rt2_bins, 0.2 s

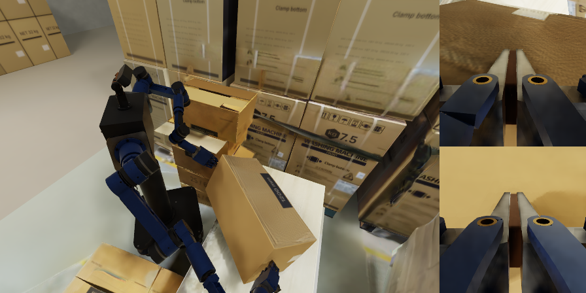R 469 -728 271, 55 52 -65, -71 -13 -70, 0. L 394 -163 266, 71 -16 -69, 70 18 69, 0. Camera 195 -957 1150, 18 73 -66, 97 -24 0

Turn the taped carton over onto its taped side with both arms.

0 120 128 134 129 128 129 255 120 127 134 128 128 128 255
